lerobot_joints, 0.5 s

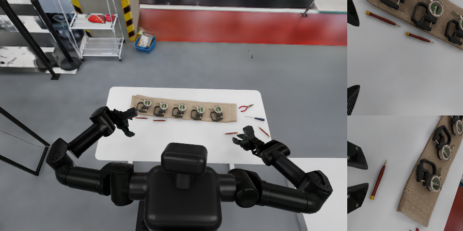R joints 39 -78 -11 -115 -59 22 1, 412 -375 67, 61 26 -75, 48 -87 9, 27. L joints -44 73 -53 -114 21 40 -52, 438 292 117, 19 -36 -91, -96 -27 -10, 96. Camera -153 37 1304, 50 0 -86, 2 -100 1
{"right_j1.pos": 39.3, "right_j2.pos": -77.8, "right_j3.pos": -11.2, "right_j4.pos": -115.4, "right_j5.pos": -58.6, "right_j6.pos": 21.9, "right_j7.pos": 1.5, "right_grip.pos": 28, "left_j1.pos": -43.6, "left_j2.pos": 73.4, "left_j3.pos": -53.0, "left_j4.pos": -114.0, "left_j5.pos": 21.1, "left_j6.pos": 40.4, "left_j7.pos": -51.5, "left_grip.pos": 100}

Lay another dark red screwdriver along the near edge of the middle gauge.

{"right_j1.pos": 48.2, "right_j2.pos": -70.0, "right_j3.pos": -26.9, "right_j4.pos": -111.9, "right_j5.pos": -58.2, "right_j6.pos": 29.5, "right_j7.pos": 7.7, "right_grip.pos": 29, "left_j1.pos": -42.3, "left_j2.pos": 76.8, "left_j3.pos": -51.5, "left_j4.pos": -116.5, "left_j5.pos": 26.6, "left_j6.pos": 41.9, "left_j7.pos": -50.3, "left_grip.pos": 100}
